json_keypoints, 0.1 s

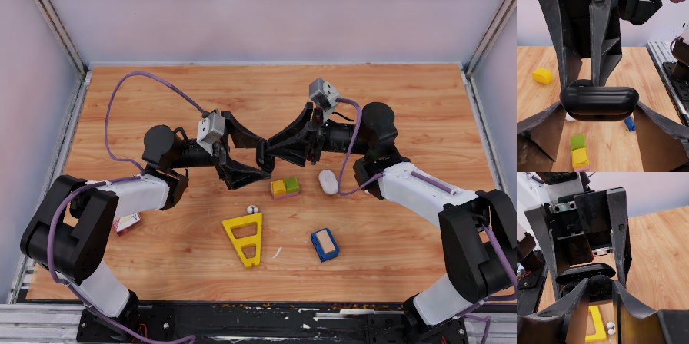R 301 -5 258, 7 100 6, 98 -6 -18, 26. L 284 11 235, 0 -99 13, -100 0 1, 68. Camera -160 -5 943, 50 3 -86, 2 -100 -3
{"right": {"points": [292.7, -124.5, 250.4, 278.8, -3.7, 261.8, 323.5, -6.4, 253.7]}, "left": {"points": [283.9, 130.4, 219.1, 240.0, 11.5, 235.7, 328.2, 11.5, 234.5]}}

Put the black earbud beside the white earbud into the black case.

{"right": {"points": [292.9, -124.5, 250.5, 273.0, -3.4, 262.8, 329.4, -6.7, 252.7]}, "left": {"points": [283.9, 130.4, 219.1, 260.5, 11.5, 235.4, 307.8, 11.5, 234.8]}}
